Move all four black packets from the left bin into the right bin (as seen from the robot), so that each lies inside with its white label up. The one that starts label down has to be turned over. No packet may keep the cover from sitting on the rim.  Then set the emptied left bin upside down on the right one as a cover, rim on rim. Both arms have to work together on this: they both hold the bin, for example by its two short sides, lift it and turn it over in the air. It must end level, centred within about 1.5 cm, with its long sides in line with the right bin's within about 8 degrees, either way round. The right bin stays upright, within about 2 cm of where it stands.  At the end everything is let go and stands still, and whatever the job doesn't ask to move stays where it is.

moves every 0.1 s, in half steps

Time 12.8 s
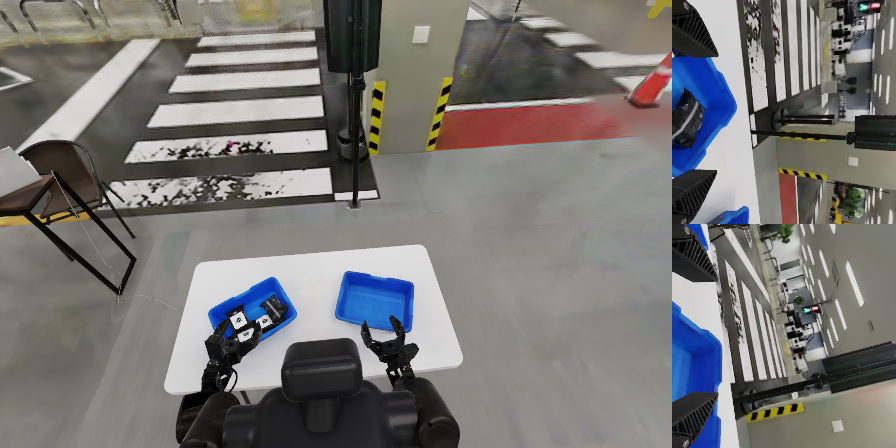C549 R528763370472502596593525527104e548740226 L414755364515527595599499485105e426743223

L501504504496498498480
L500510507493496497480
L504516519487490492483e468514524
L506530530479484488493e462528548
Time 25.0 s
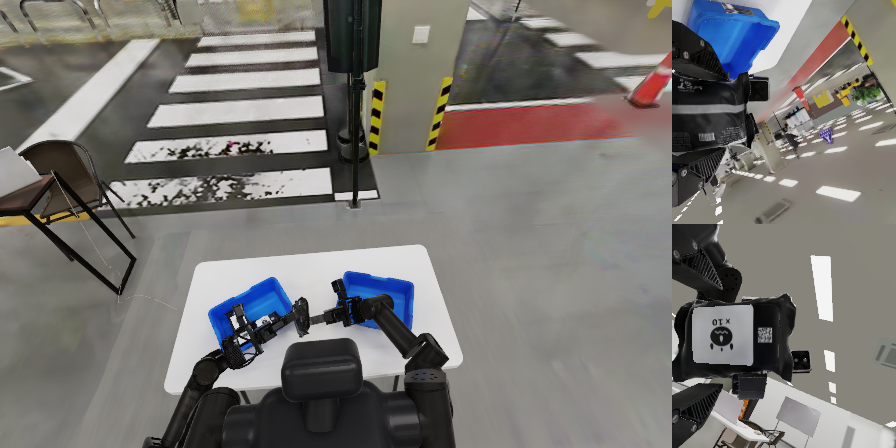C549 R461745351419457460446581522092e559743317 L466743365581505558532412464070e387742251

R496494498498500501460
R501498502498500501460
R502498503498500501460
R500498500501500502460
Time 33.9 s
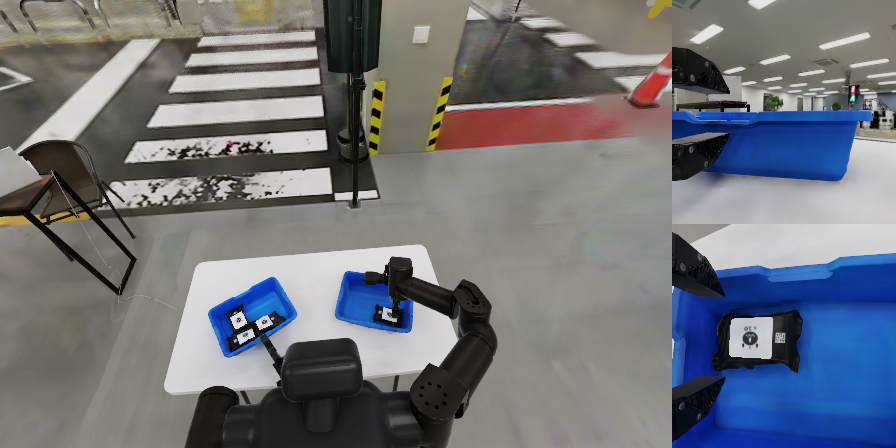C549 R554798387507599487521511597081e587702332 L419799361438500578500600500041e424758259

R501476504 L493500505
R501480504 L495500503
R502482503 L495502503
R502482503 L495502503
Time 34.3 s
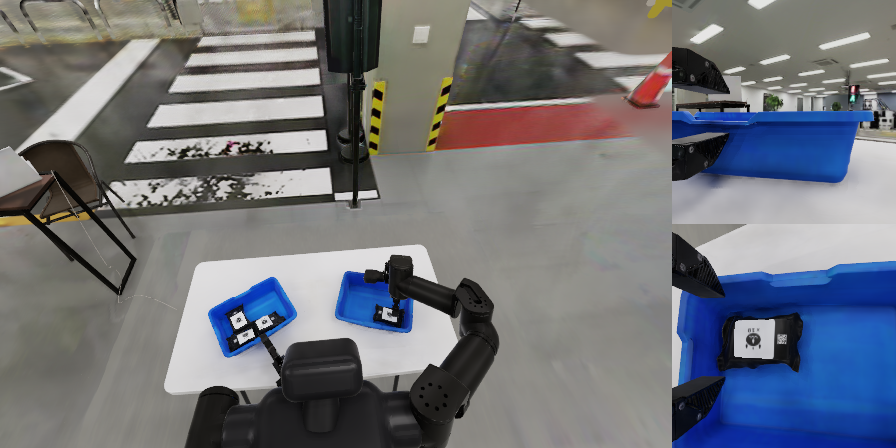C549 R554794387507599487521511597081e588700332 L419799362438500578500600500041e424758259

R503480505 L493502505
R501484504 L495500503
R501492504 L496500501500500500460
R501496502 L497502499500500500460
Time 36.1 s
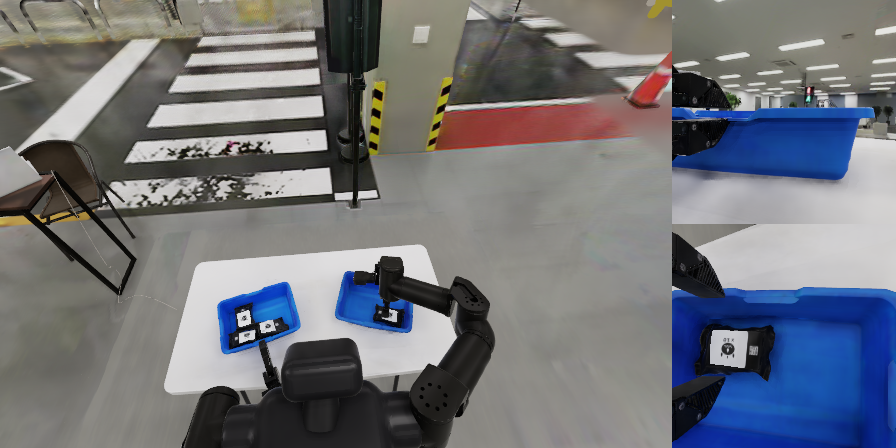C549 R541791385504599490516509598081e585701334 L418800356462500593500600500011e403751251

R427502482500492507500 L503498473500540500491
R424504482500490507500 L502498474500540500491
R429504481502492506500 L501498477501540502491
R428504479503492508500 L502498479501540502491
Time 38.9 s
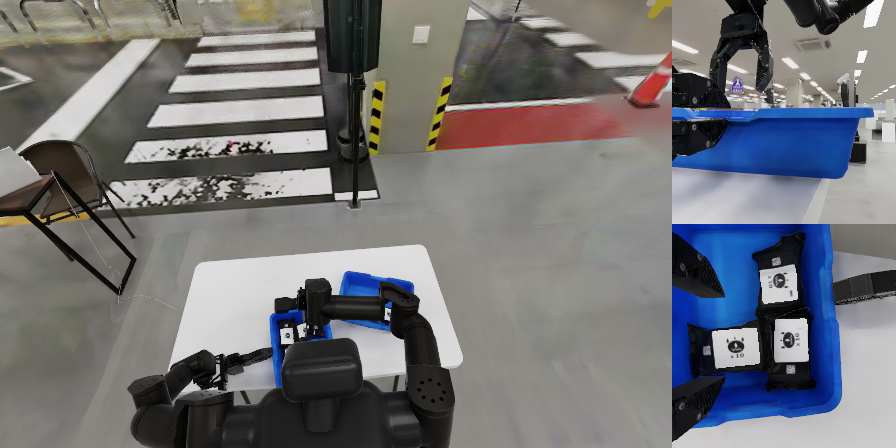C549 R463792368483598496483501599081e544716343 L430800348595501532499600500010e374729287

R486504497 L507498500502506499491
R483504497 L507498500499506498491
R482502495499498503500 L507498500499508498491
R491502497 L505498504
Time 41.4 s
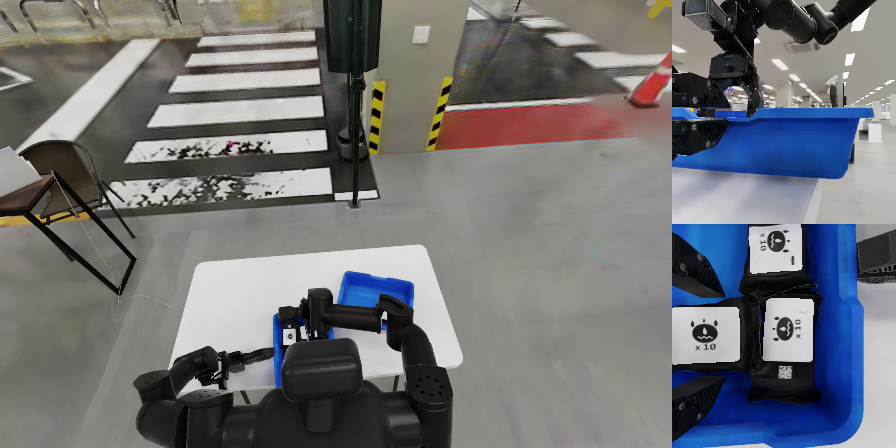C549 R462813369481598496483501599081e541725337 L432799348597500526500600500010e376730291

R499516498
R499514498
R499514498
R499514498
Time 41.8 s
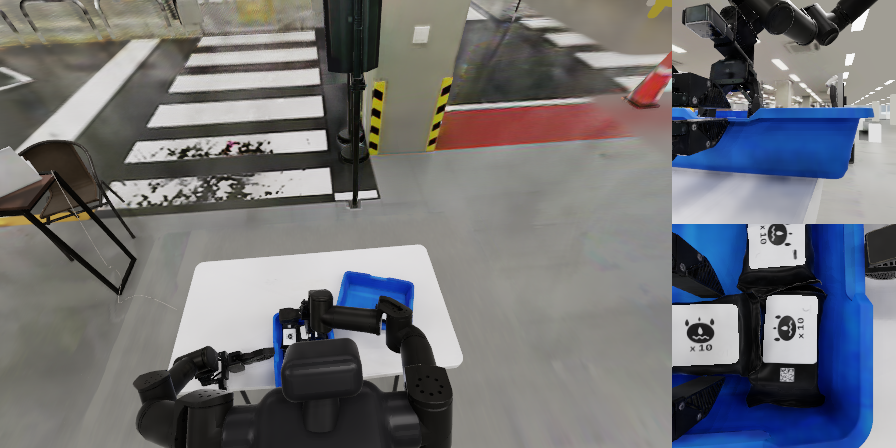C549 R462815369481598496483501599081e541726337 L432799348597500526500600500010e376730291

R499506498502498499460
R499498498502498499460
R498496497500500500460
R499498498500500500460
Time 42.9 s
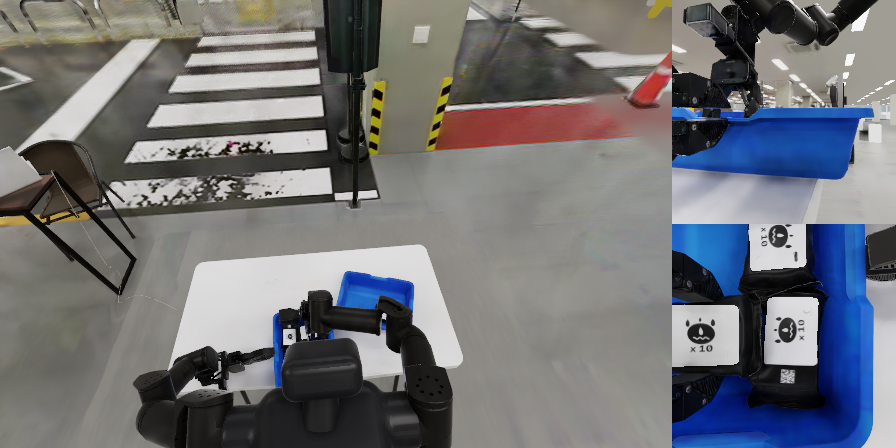C549 R462815369482598497483500599063e541726337 L432799347597500526500600500011e376730291

R497442502
R497426499
R508412512501500502490
R521406520501504502490
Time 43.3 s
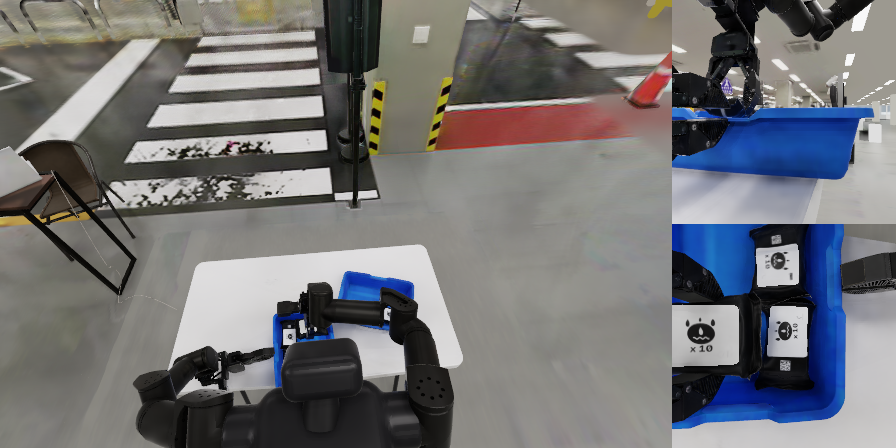C549 R464799370482598497484500599063e544720341 L432799347597500526500600500011e376730291

R538436537503508501490
R545468544504508502490
R557486544503510501490
R536488528500508500490
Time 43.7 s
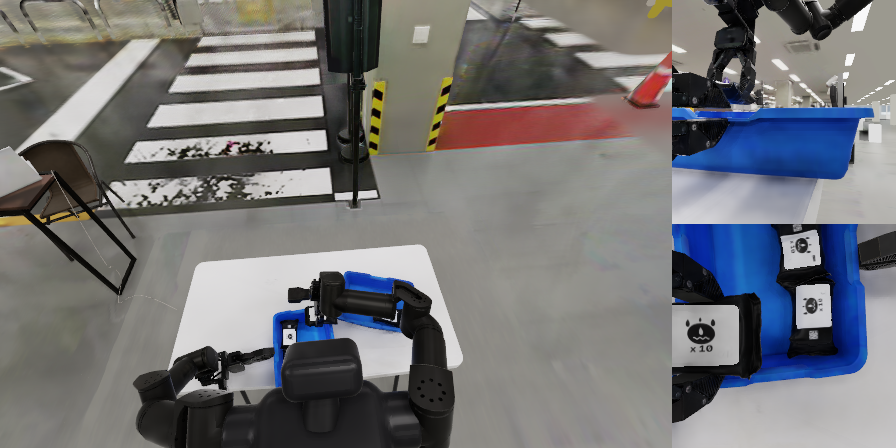C549 R474792379482598501491497600063e552715342 L432799347597500526500600500011e376730291

R534492528500506500490
R545498537503508501490
R560500548503512501490
R538500534500508500490
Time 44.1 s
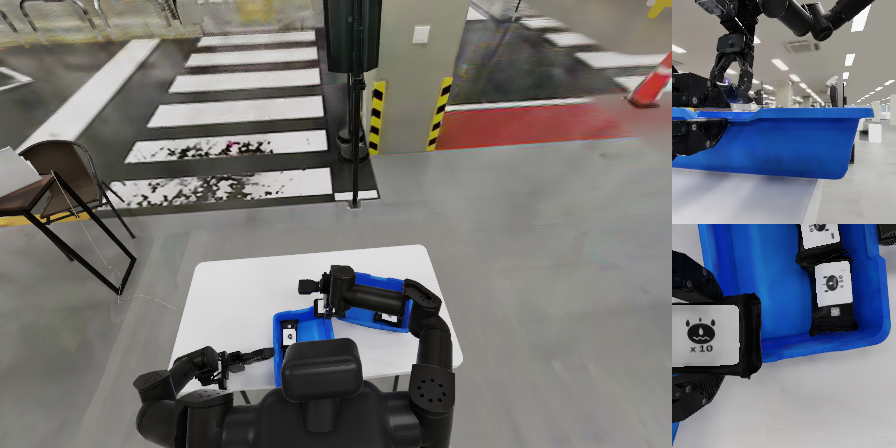C549 R483792386481598503497496600063e558714342 L432799347597500526500600500011e376730291

R540502533502510499490
R546500539503510501490
R557500548503512501490
R540502533502508499490
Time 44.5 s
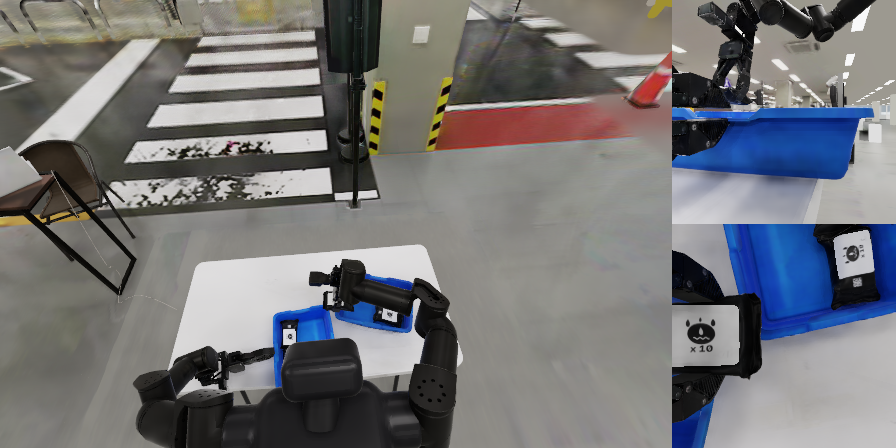C549 R491792393482598506503494600063e562713341 L432799348597500526500600500011e376730291

R540500533502508499490
R548498542503510501490
R562498552503514501490
R541500535503508501490
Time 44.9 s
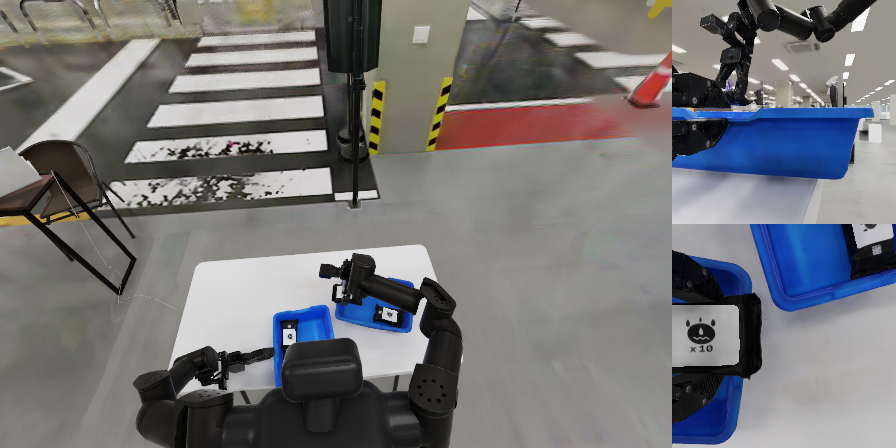C549 R500792401482598509510493599063e566712340 L432799348597500526500600500011e376730291

R540502533502508499490
R547504540502510499490
R560506551503512501490
R542504537503508501490
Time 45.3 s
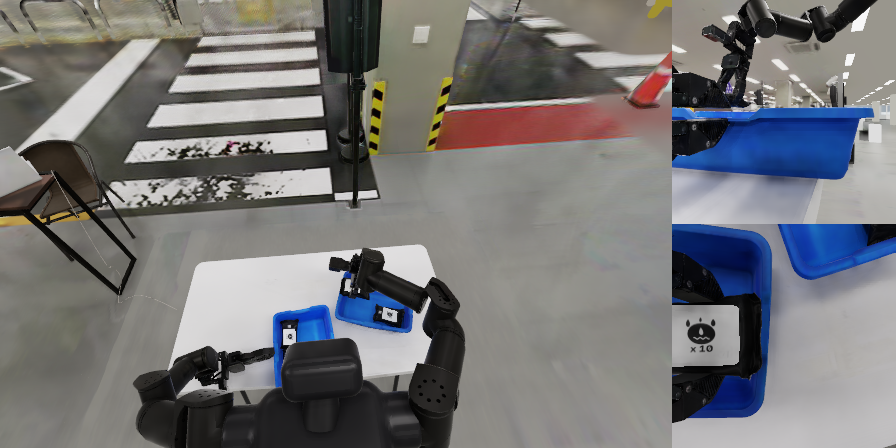C549 R510793410483598512516491598063e568712340 L432799348597500526500600500011e376730291

R533526526502508499490
R528550527
R531562524500506500490
R526542516
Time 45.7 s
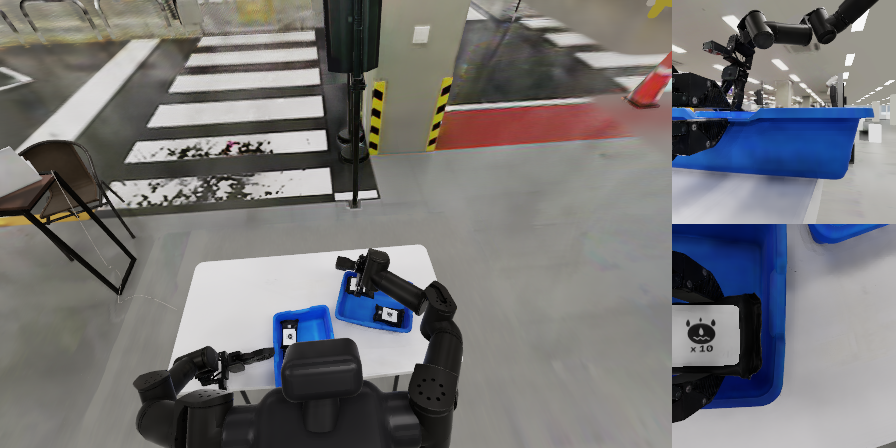C549 R516801415483598513520490597063e566714339 L432799348597500526500600500011e376730291

R511536505
R501538504
R500540500
R503532501
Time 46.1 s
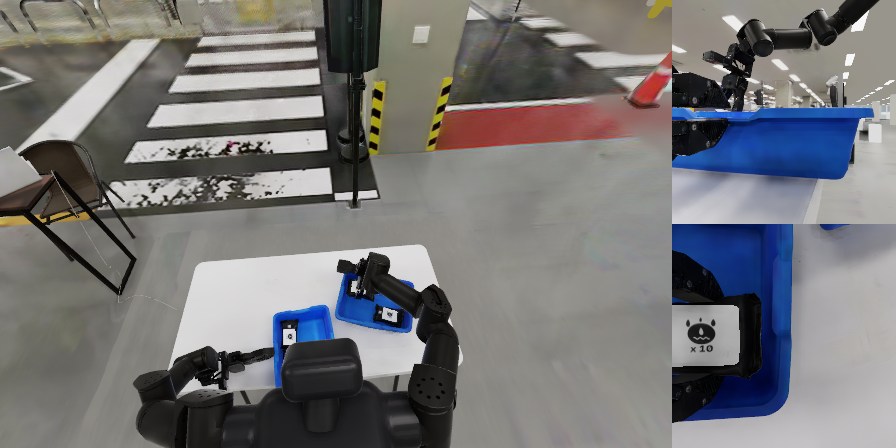C549 R516808416483598514521490597063e564717339 L432799348597500526500600500011e376730291

R503526501
R503522501
R503518501
R503518501
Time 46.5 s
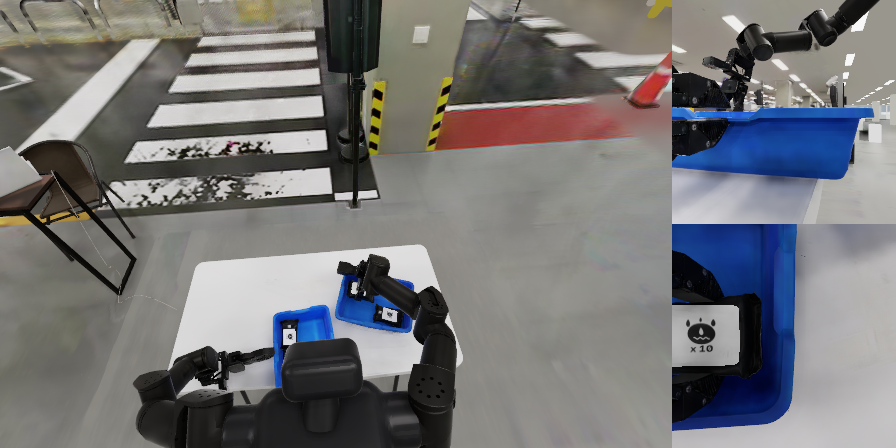C549 R517811416483598514521490597063e562718338 L432799348597500526500600500011e376730291

R502518499
R502518499
R500512500
R500506500501500497514
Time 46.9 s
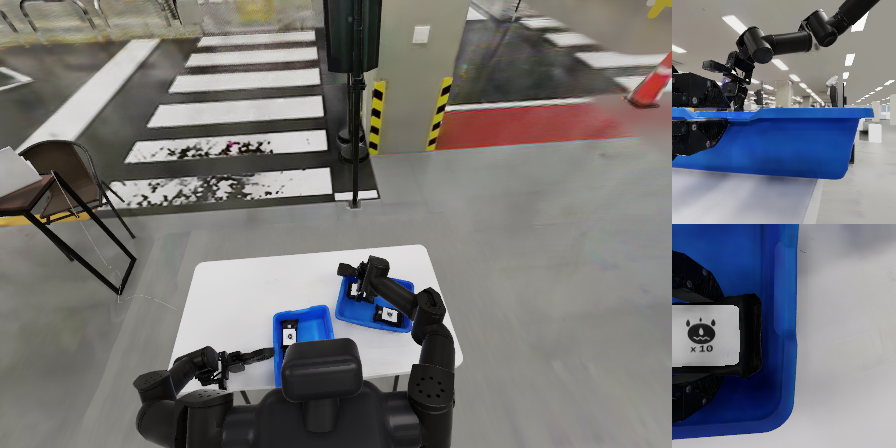C549 R517814416483598514521490597063e561719338 L432799348597500526500600500011e376730291

R503504501501500497514
R500502500500500500512
R500500500500500500505
R500500500
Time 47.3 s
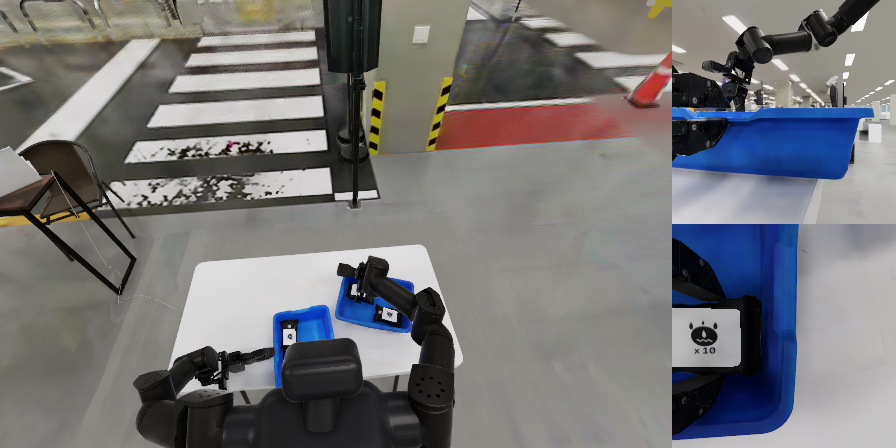C549 R517815416484598514521490597075e560719338 L432799348597500526500600500011e376730291

hold
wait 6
R501484497
R501466497
R496422498
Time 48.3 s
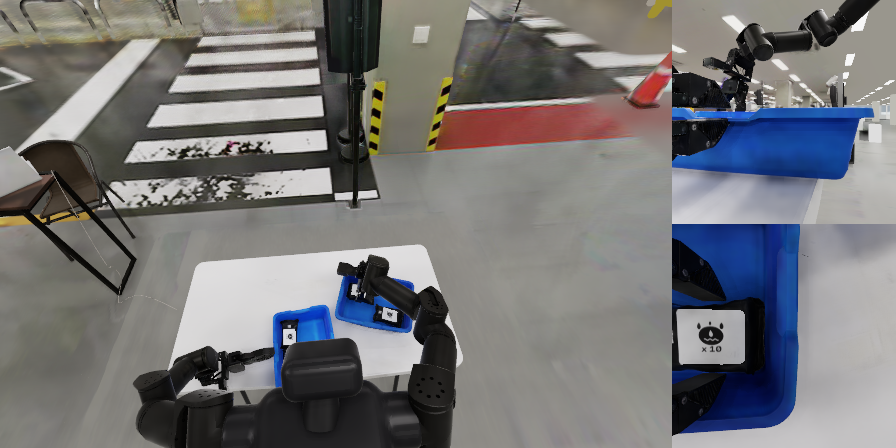C549 R518810415485598513521490597075e563717338 L432799348597500526500600500011e376730291

R493390497
R474402484507484500507
R459432465511472498507
R451472446511464495505
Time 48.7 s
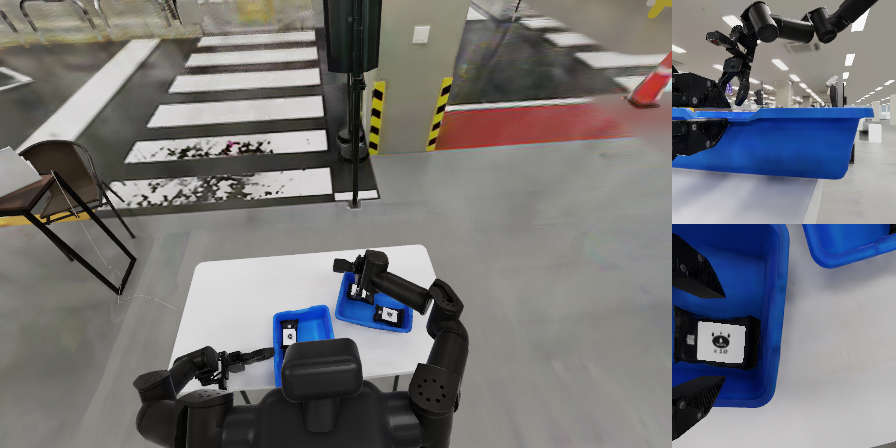C549 R514794412485598516512486598080e571711339 L432799348597500526500600500011e376730291

R452490448513462494500
R453500445511460495500
R451500446511460495500
R454500447513462494500
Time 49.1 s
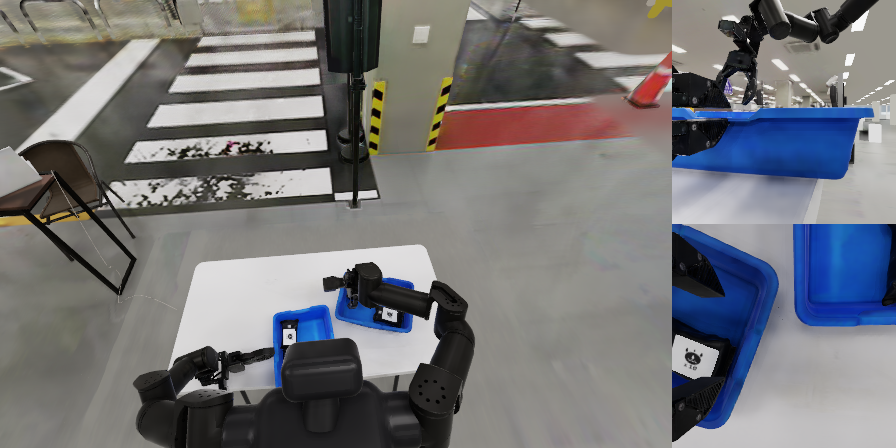C549 R503793400484597521481476595082e575710337 L432799348597500526500600500011e376730291

R453500445513462494500
R454500447513462494500
R454500447513462494500
R453500445513462494500e497502499
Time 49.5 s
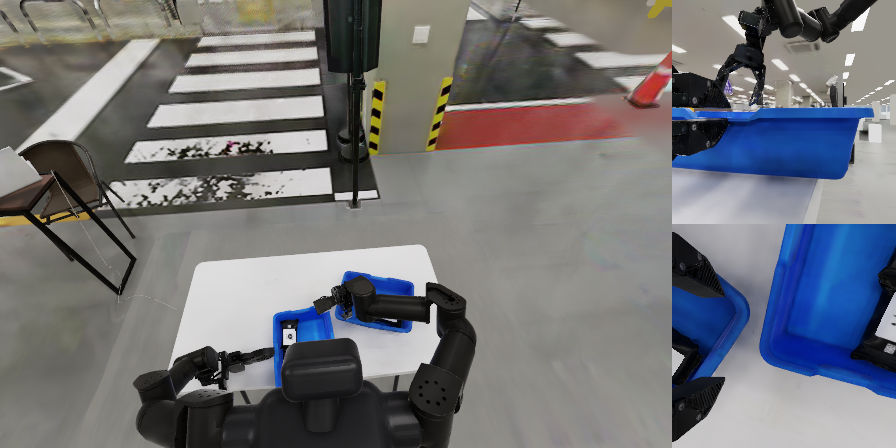C549 R494793390483595526455469584082e575709337 L432799348597500526500600500011e376730291

R453500445513460494500e494502502
R451504439510460493500
R453502442510462493500
R451500444510462493500
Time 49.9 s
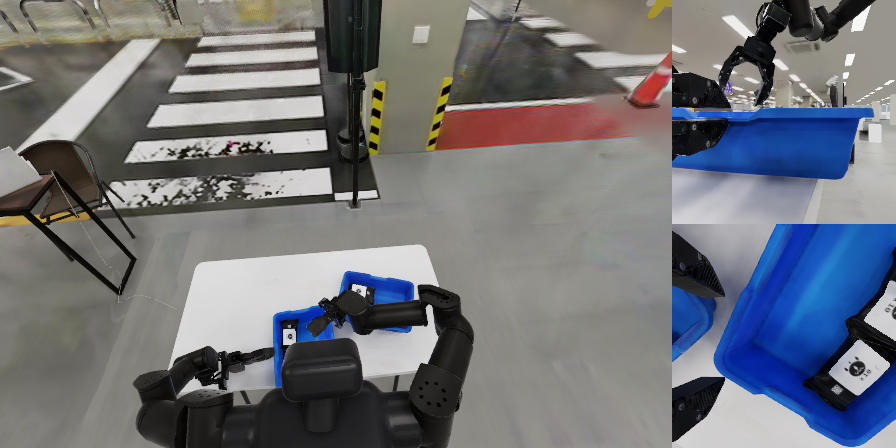C549 R484794380480593529432465565082e573709339 L432799348597500526500600500011e376730291

R454500444512462492500
R454500444512462492500
R454502444510462493500
R454502444513462494500
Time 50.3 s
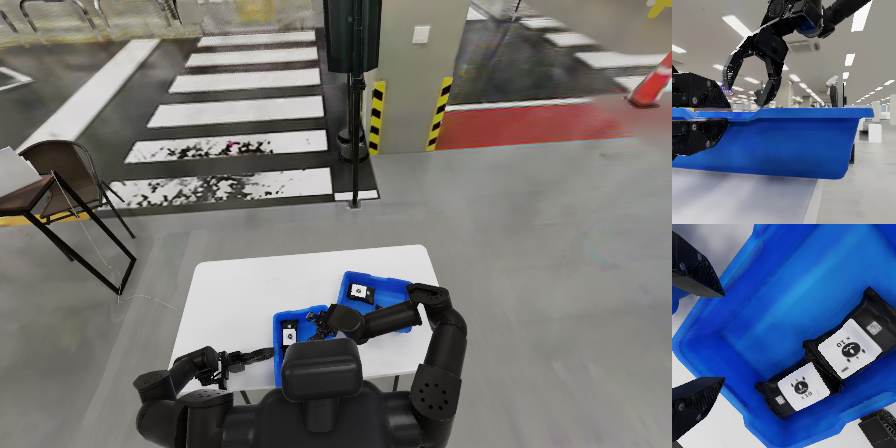C549 R474794369476592532416464540082e568707342 L432799348597500526500600500011e376730291

R457500445513462494500
R456502443510460493500
R456500447512462492500
R460500450512466492500e465500509
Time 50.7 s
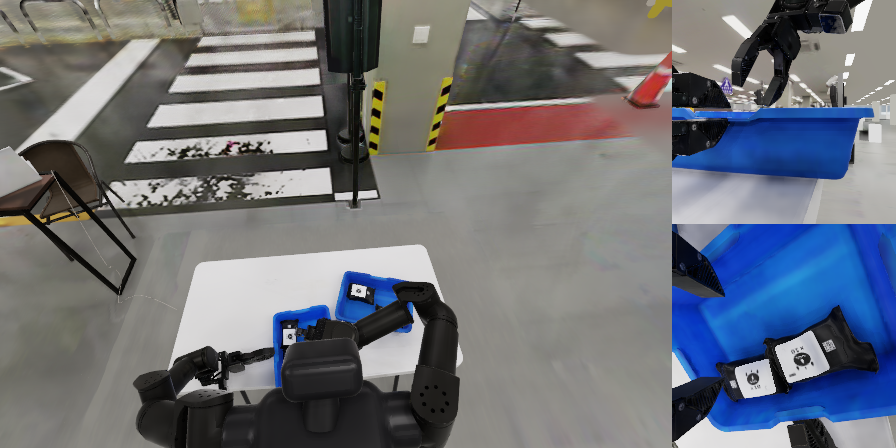C549 R464793358471590533407466512082e561705345 L432799348597500526500600500011e376730291

R467502455508470494500e473504507
R473504465507478495500
R486502480503488498500
R490500485503490498500
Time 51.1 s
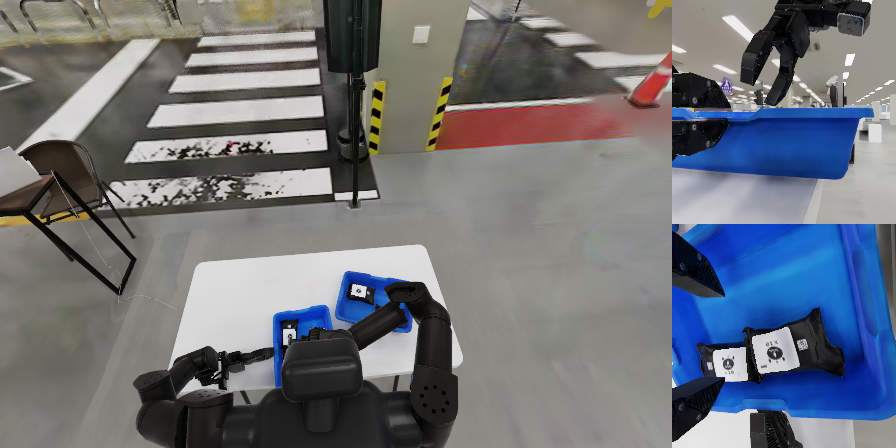C549 R460794352469589533405468498082e556705346 L432799348597500526500600500011e376730291

R487500485503488498500
R485500481503486498500
R490500490503490498500
R490500490503492498500
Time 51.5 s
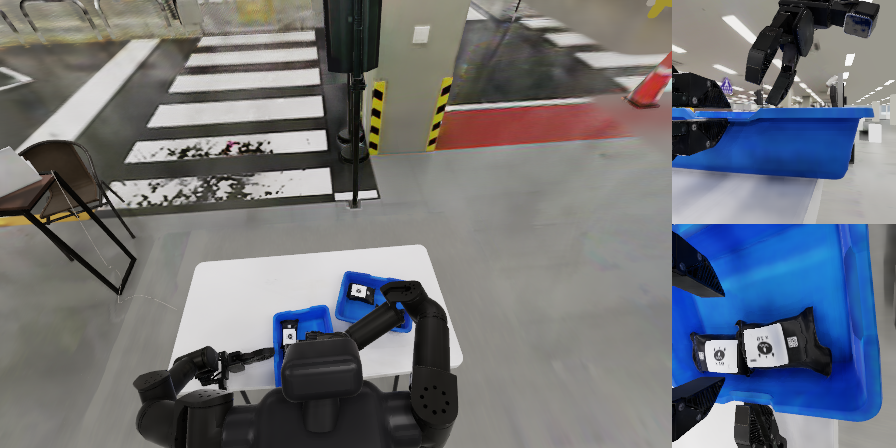C549 R457794349468589532405469490082e554705346 L432799348597500526500600500011e376730291

R490500490503492498500
R492500488503492498500
R494500492503492498500e498510497
R497500495e502510496
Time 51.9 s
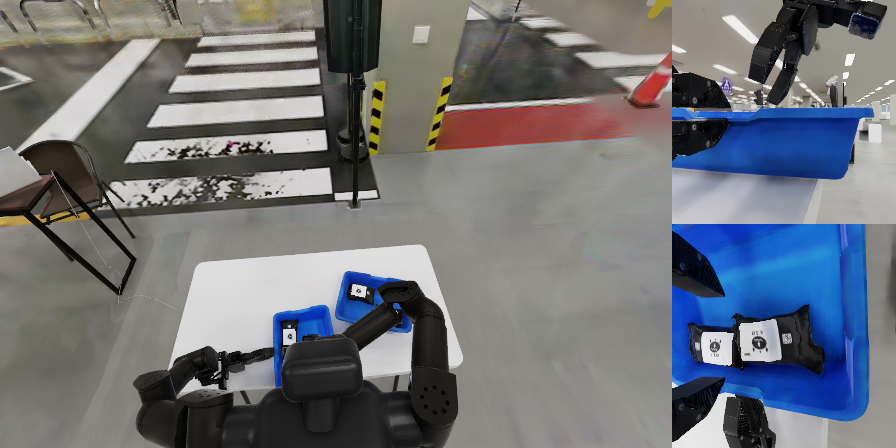C549 R455794347467588533406471483082e552705346 L432799348597500526500600500011e376730291

hold
hold
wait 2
R498512497495500496500
R494522495490498492500
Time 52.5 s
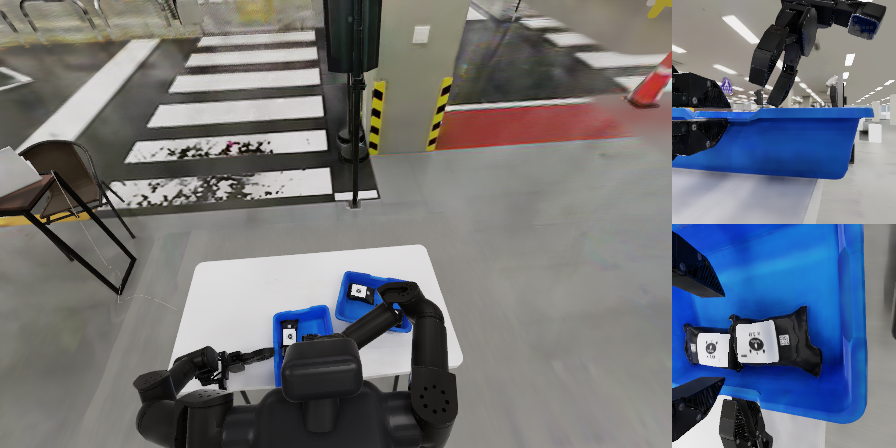C549 R455796347469590530405473484082e551706346 L432799348597500526500600500011e376730291

R486542490482494488500
R480558489475492485500
R484546494482496488500e468526493
R487540502494500495500e482536488
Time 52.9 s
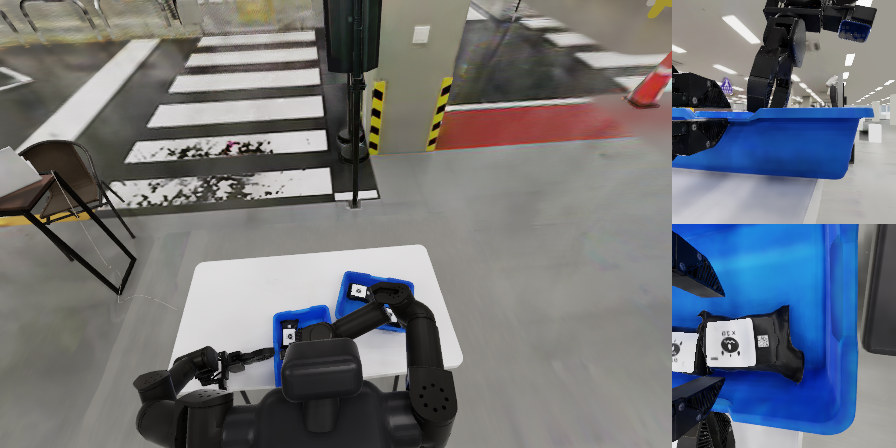C549 R452805345476596517404479483082e545709346 L432799348597500526500600500011e376730291

R488542496
R489538495497498499500
R493530497
R496526498e498528487
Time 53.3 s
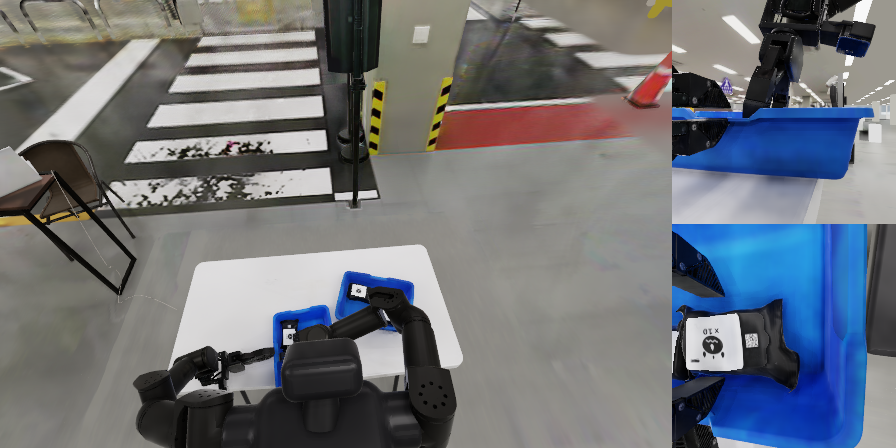C549 R450812345476596516404479482082e542713344 L432799348597500526500600500011e376730291

R497522495e501530484
R501522494
R498516501
R494512499
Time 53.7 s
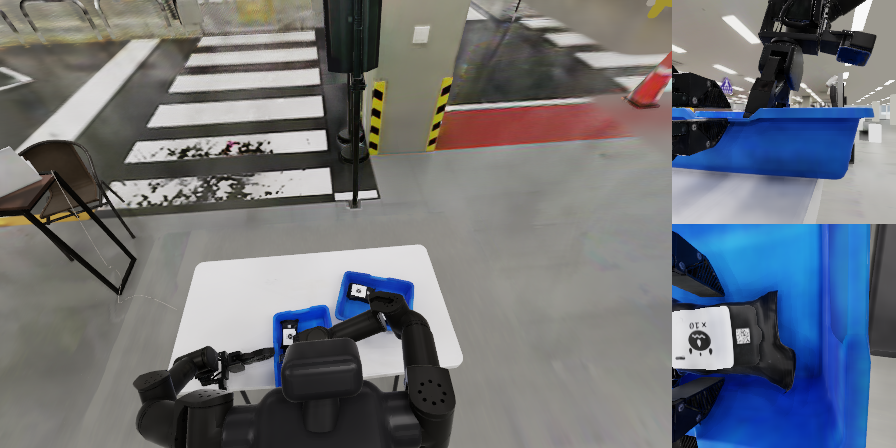C549 R450816345477596516404479483082e542718342 L432799348597500526500600500011e376730291

R495512496
R497506495500500500460e505520489
R499498496500500500460e509520489
R499498496497500499460
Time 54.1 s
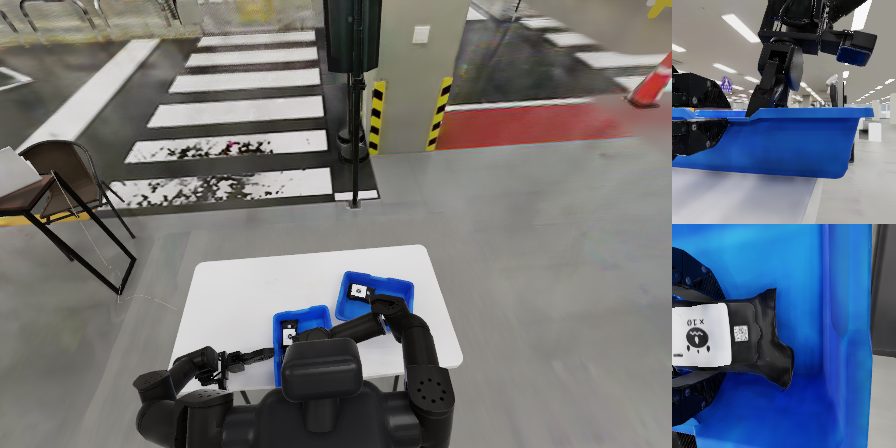C549 R449816345476596516404479483067e542720341 L432800347597501526499600500011e376730291

R501502494497500499460
R502502496497500499460
R502502496498500501460
R502502496
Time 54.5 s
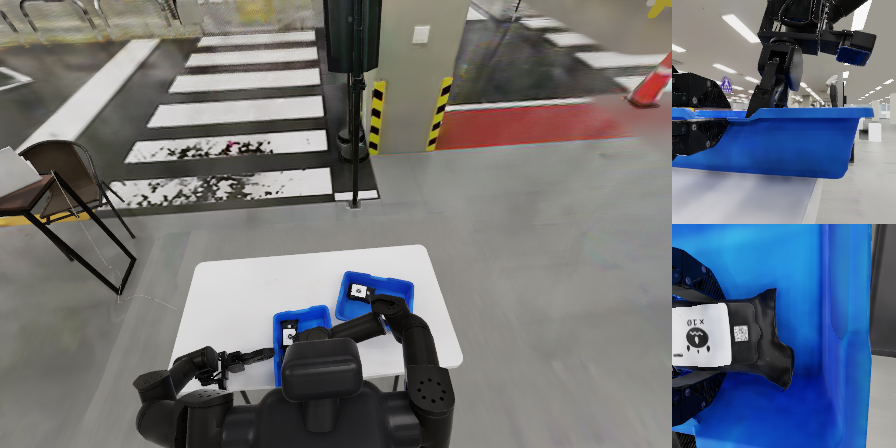C549 R449816345476596516404479482067e542720341 L432800347597500526500600500010e376730291

R502502496
R501504497
R501504497
R501502497
R501502497
R502492496
R503480498
R504442499
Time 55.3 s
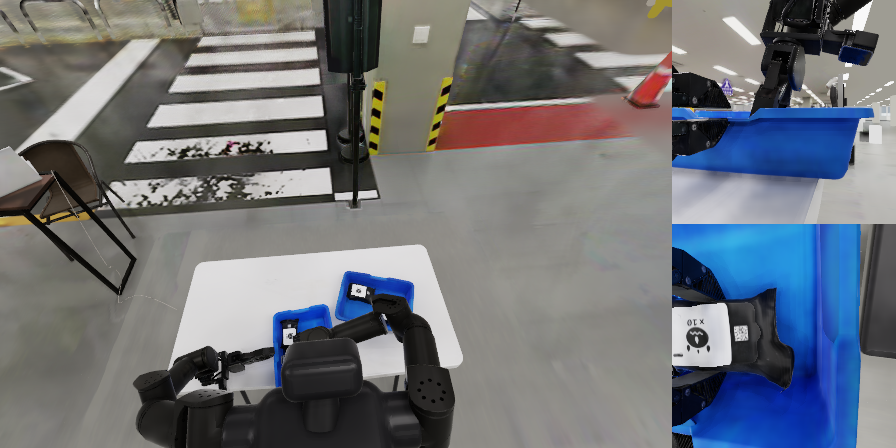C549 R450815344477596515404479483067e543720341 L432799348597499526501600500011e376730291

R502408506
R512390518504492502490e542462515
R527390528504484502490e556454515
R540428543505478504490
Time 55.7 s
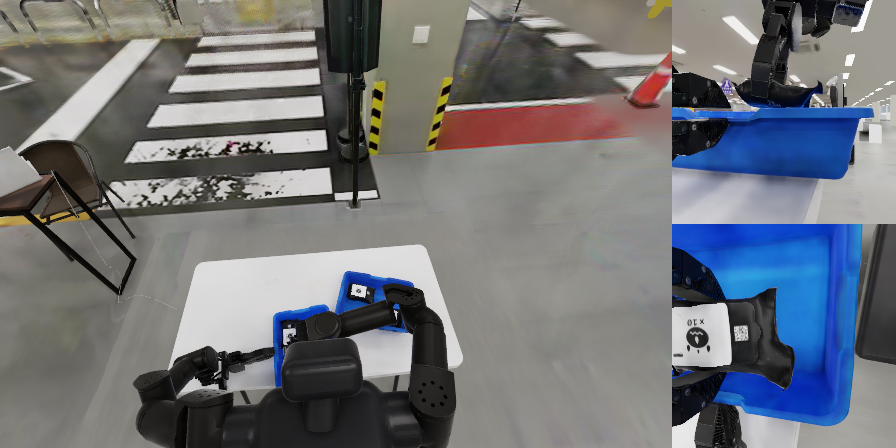C549 R456795347476596514405480475067e553711344 L432799348597500526500600500011e376730291

R544464550507472503490
R545484544506476501490
R546490549506476501490
R551494552506472501490
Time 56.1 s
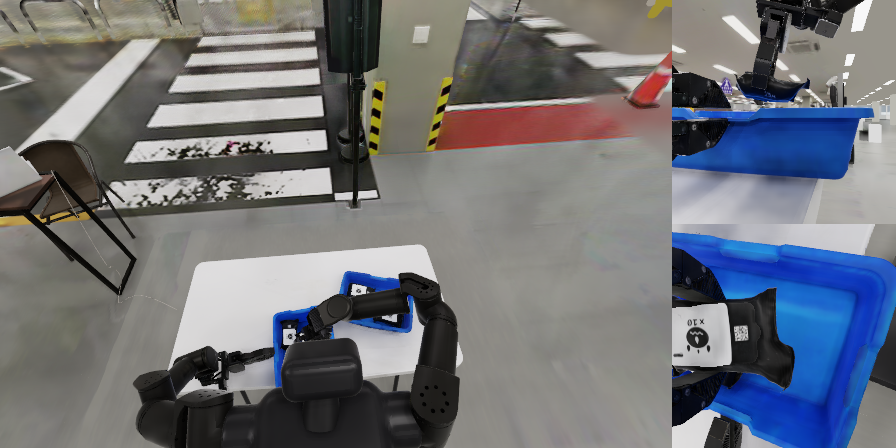C549 R465792355472595511413479456067e561702345 L432799348597500526500600500011e376730291

R546496553507478500490
R545496551507478500490
R550496548506472501490
R548494552507476500490
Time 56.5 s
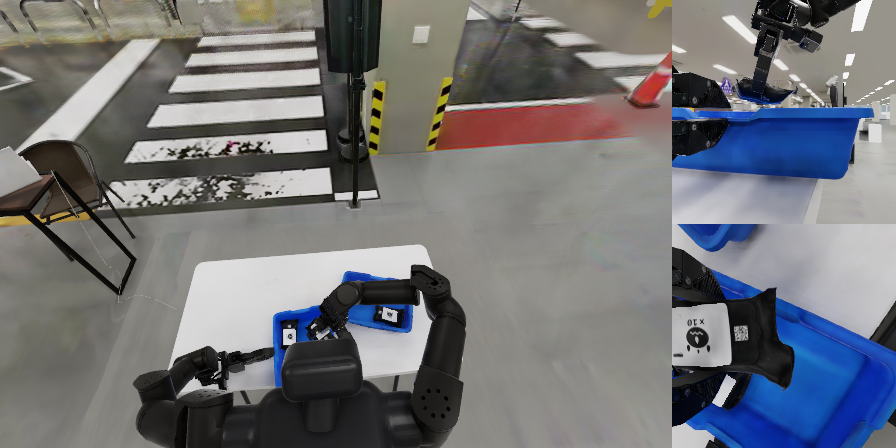C549 R475792363470595508423481439067e566696345 L432799348597500526500600500011e376730291

R547494550507476500490e519484496
R550496548506472501490e518486495
R545496547506478501490
R543494548507478500490
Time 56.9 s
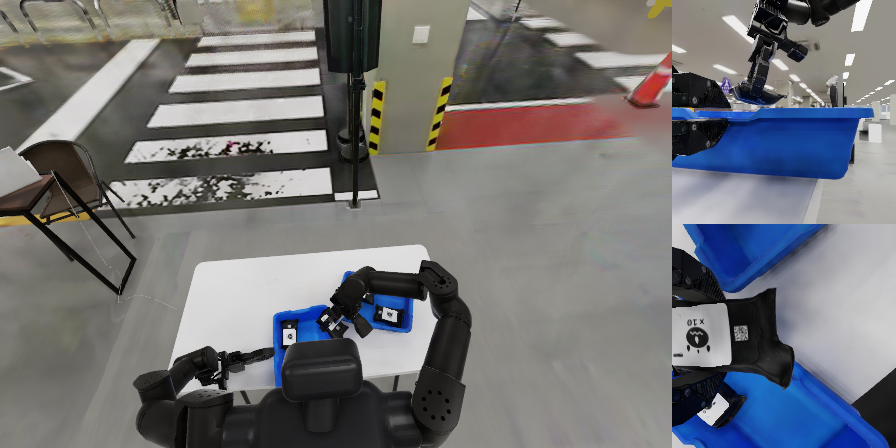C549 R485792372468595505436483425067e569693345 L432799348597500526500600500011e376730291

R548494549506472501490
R549494546506476501490
R549494546507478500490
R552496547504472499490
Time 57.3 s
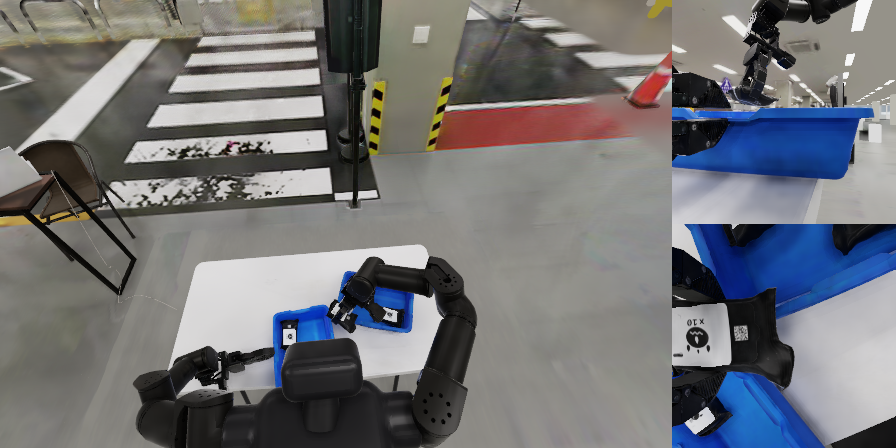C549 R495792380466594502453484413067e571689344 L432799348597500526500600500011e376730291

R547496543504476499490
R546498546507478500490
R552500547506472501490
R549498544504476499490
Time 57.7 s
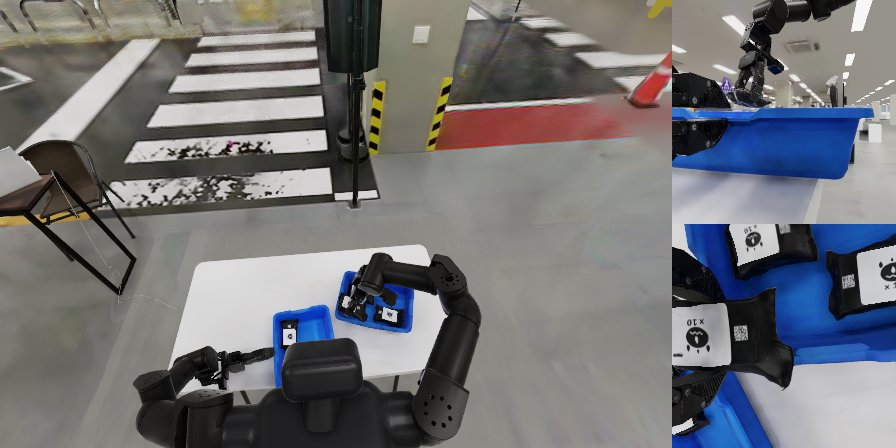C549 R503792388466594498469487406067e573686344 L432799348597500526500600500011e376730291

R538522534504484499490
R529548528506484501490
R531560520503484501490
R520536511502490499490
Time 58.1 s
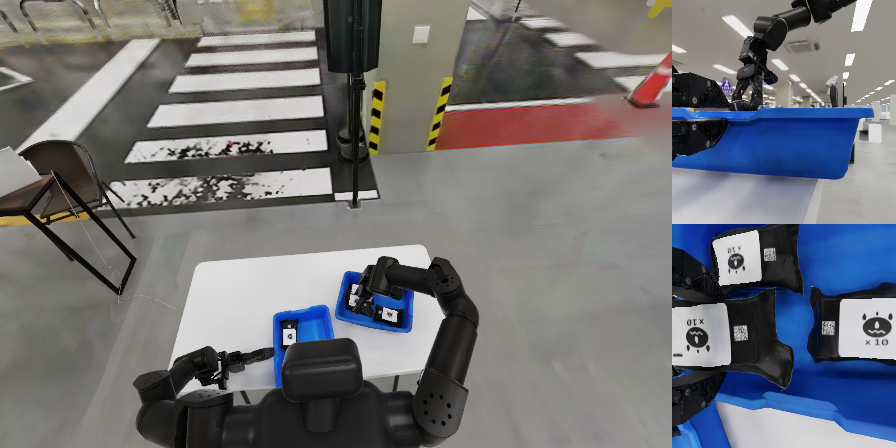C549 R511801394466594497481489402067e573690344 L432799348597500526500600500011e376730291

R506530505
R496534501
R501538497
R501530502
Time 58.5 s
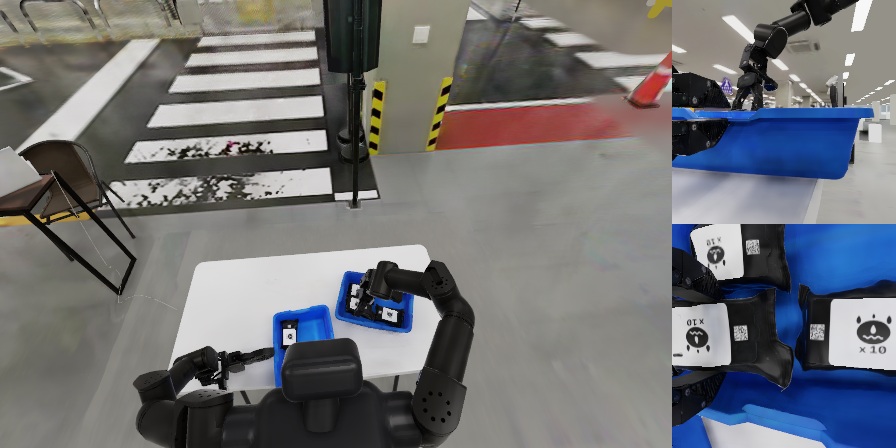C549 R511808394466594496482490402067e571693344 L432799348597500526500600500011e376730291

R499522503
R499516503
R499514503
R497514502
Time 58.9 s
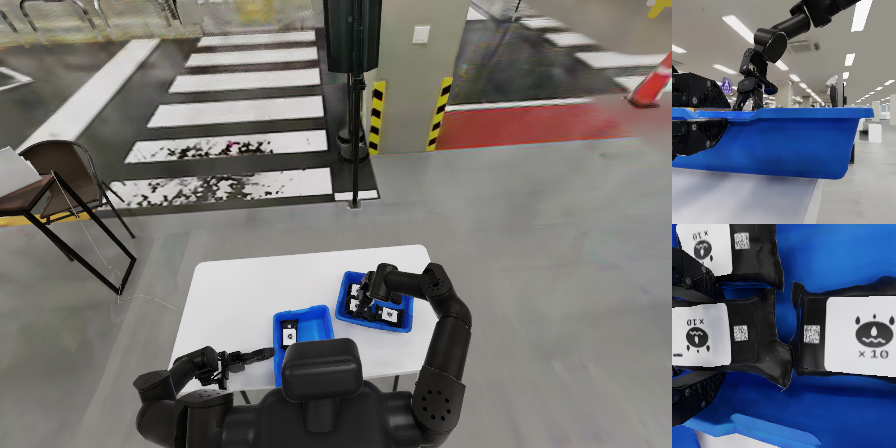C549 R511811394466594496482490402067e570696344 L432799348597500526500600500011e376730291

R498514501
R499514503
R499510503
R499504503500500500514
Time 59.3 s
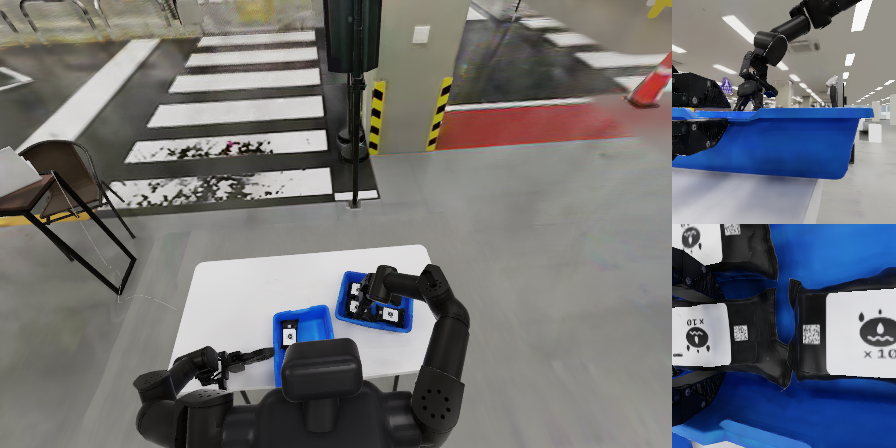C549 R511814393466594496481489402067e569698344 L432799348597500526500600500011e376730291

R499498503500500500514
R498498501500498500512
R497498502500498500505e503508498
R497498502e505506497
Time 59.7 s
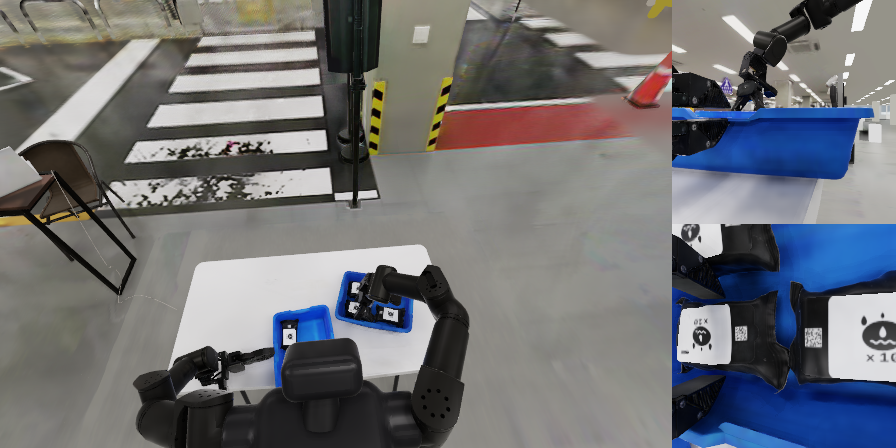C549 R511814394466594496482490402079e569698344 L432799348597500526500600500011e376730291

hold
hold
hold
hold
hold
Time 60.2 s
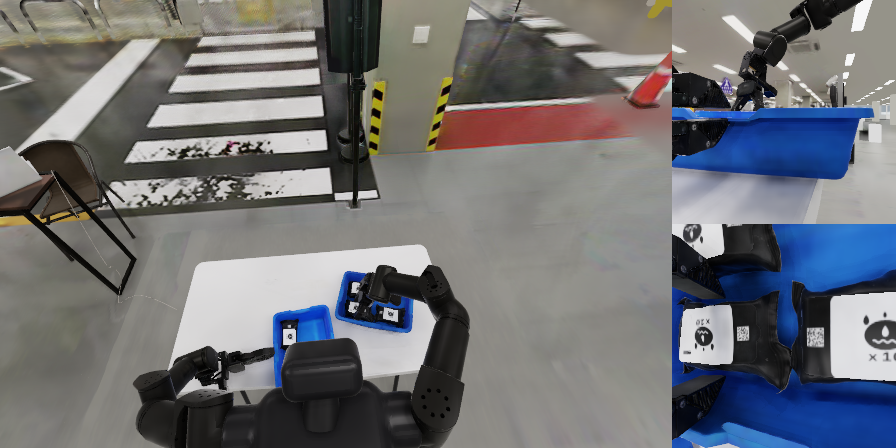C549 R511814394466594496482490402079e569698344 L432799348597500526500600500011e376730291

hold
hold
R501486502
R502472503
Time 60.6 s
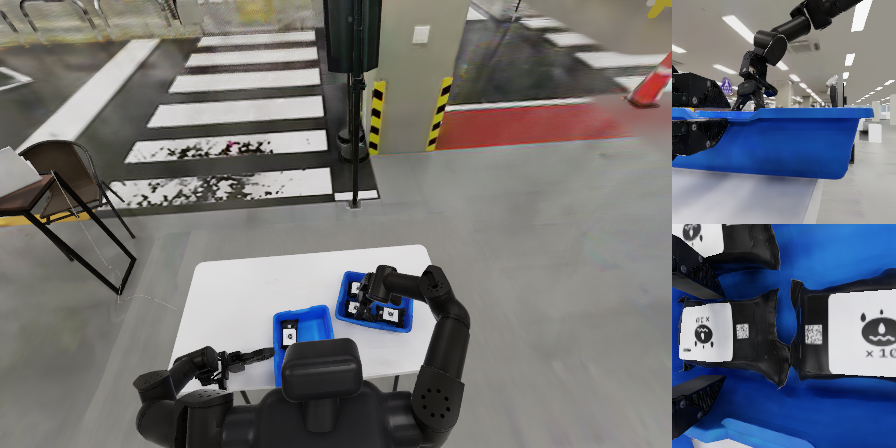C549 R511812393466594496482489402079e570697344 L432799348597500526500600500011e376730291

R498448508
R497434507
R491416504501502502505
R487408502501506502505
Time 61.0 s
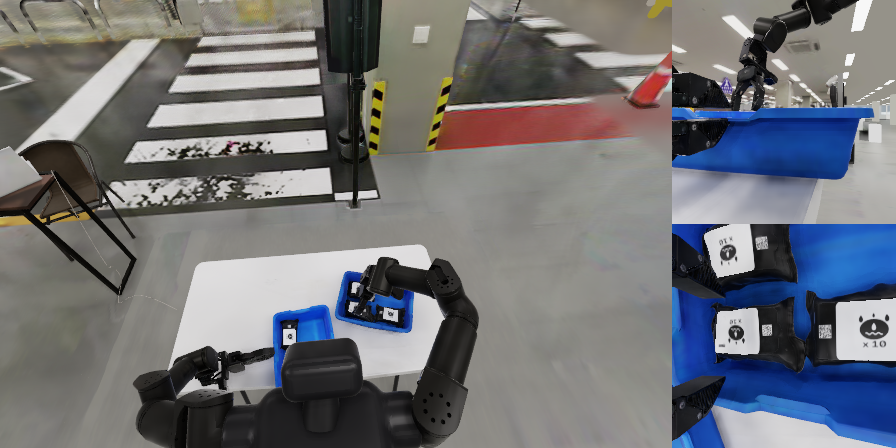C549 R511799394467594496481489403081e573690343 L432799348597500526500600500011e376730291

R460438488497518502500
R440470476493530505500
R450492474493520505500
R453498474494520502500
